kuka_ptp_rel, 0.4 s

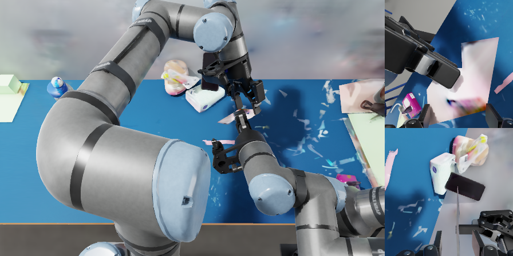R joints -5 -55 -150 -51 33 -34, 379 -67 240, 85 6 -52, 48 32 82, 40. L joints -105 -108 -84 -102 64 -141, 421 -95 235, -47 -32 -82, 61 55 -57, 69. Camera -19 59 913, 49 1 -87, 1 -100 -1

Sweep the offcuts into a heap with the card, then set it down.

R: PTP_REL {A1 -0.16, A2 -0.25, A3 -0.03, A4 0.53, A5 0.04, A6 -0.29}
R: GRIP(39.1)
L: GRIP(28.7)
